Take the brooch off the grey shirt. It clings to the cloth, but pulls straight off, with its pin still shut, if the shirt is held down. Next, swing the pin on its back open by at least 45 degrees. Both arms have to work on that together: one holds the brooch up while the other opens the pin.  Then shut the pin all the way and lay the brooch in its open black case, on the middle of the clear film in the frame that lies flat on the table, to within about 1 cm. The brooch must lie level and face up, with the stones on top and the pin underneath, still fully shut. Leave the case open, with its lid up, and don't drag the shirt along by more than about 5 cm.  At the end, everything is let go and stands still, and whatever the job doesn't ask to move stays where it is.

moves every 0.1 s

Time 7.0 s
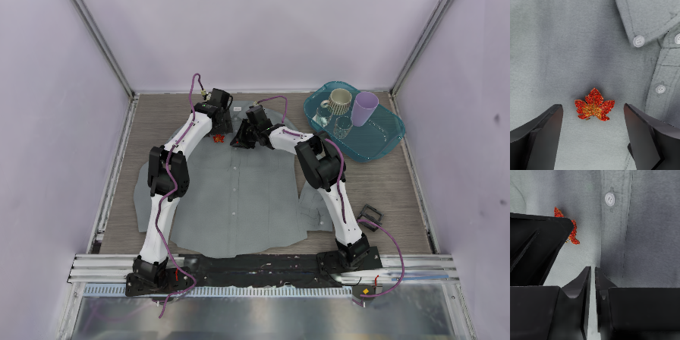C561 R475741412439565545572569498003 L460737424486583554598503520064

R503510499 L502516499500497498500
R503511498 L501517498500497498500
R504510498 L501514498500497499500
R504510497 L501512498
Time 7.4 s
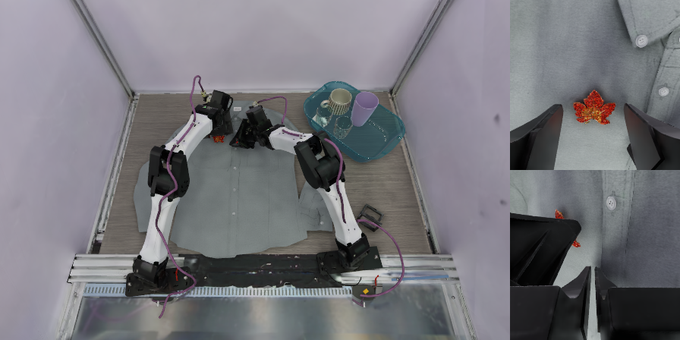C561 R474741413438564545571570499003 L460739424486583554598503520064

R505510496497501498500 L502509499
R505510496497501498500 L502509499
R505510496497501498500 L501509499
R505510496498501498500 L501509498
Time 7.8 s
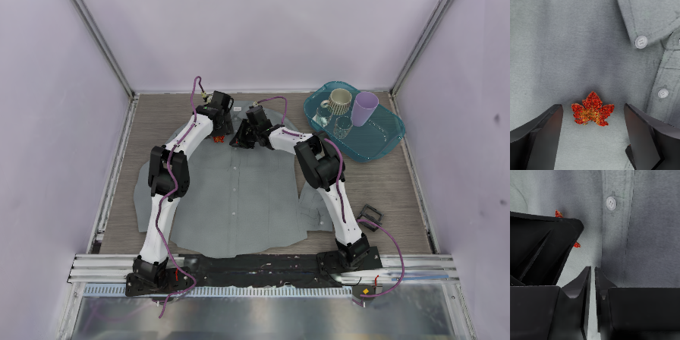C561 R474741413438564545571570498003 L460740424486583554598503521064

R505510496498501498500 L500507498
R505509496498501498500 L500503500
R505509496498500497500
R505508496498500497500
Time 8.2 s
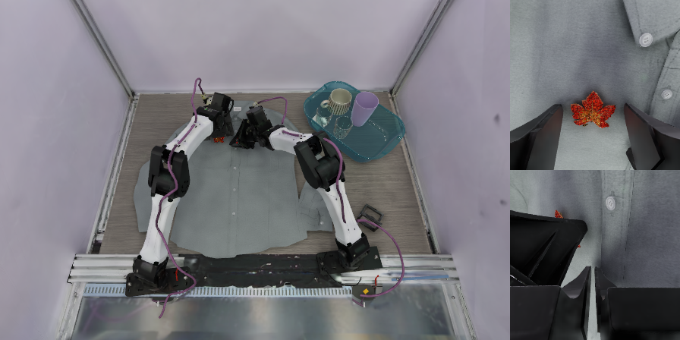C561 R474742413438563546571571498002 L460741424486583554597502522064

R505508496498500497500
R505508496498500497500
R505508496498500497500
R505510495497500497500 L501500501500501499460
R505512494497500498500 L501500501500501499460
R508523492497500498500 L500500500500500500468
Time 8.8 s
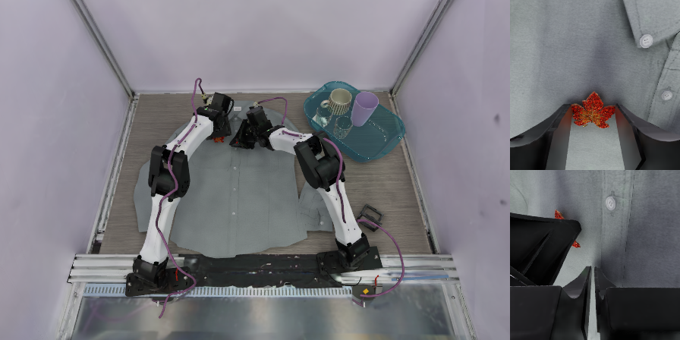C561 R474742413437563546570571499002 L460741424485583554597503523045

R512534490497500497505 L501500499499501499475
R515544487497500497505 L501500499499501499475
R518555485495500495505 L501500500499501499475
R518554485493501493505
